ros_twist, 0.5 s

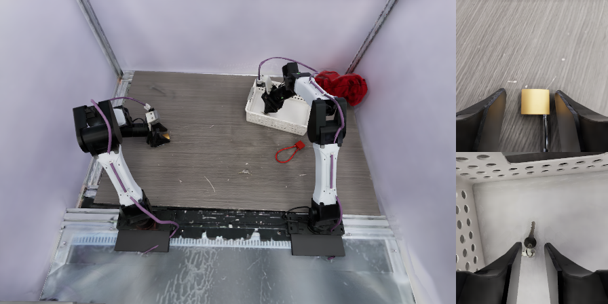R 511 -155 43, 21 60 -77, 94 -35 -2, 27. L 369 287 20, 32 -86 -40, -94 -35 -1, 54. Camera -192 26 909, 48 -1 -88, 2 -100 2

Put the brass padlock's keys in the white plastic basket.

right_twist: {linear: {x: 0.001, y: 0.000, z: -0.001}, angular: {x: 0.00, y: 0.00, z: 0.00}}
right_gripper: {position: 0.028}
left_twist: {linear: {x: 0.001, y: 0.000, z: 0.004}, angular: {x: 0.00, y: 0.00, z: 0.00}}
left_gripper: {position: 0.054}
